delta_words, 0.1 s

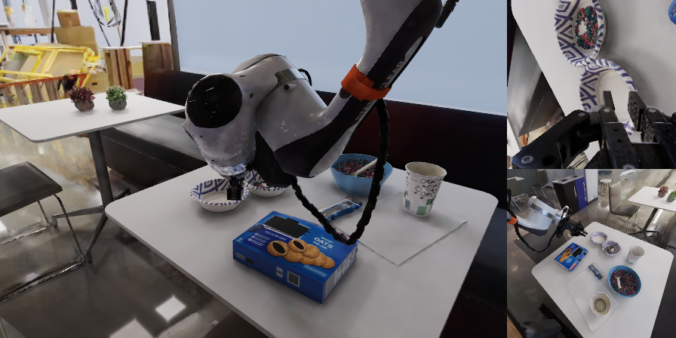R -30 310 654, 5 65 76, -3 76 -65, 22. Camera 436, 0 40 91, 100 0 0

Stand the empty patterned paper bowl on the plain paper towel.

R left 35 down 34 away 3 tipleft 1 open 1
